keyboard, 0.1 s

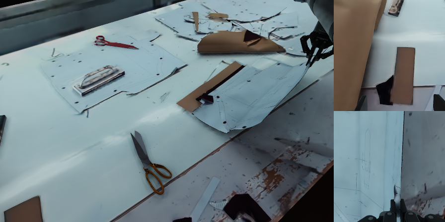R 527 490 742, -6 100 -8, 77 0 -64, 9. L -364 335 63, -30 88 38, 81 3 58, 88. Camera 755, 0 71 71, 100 0 0

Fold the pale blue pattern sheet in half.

R> x9
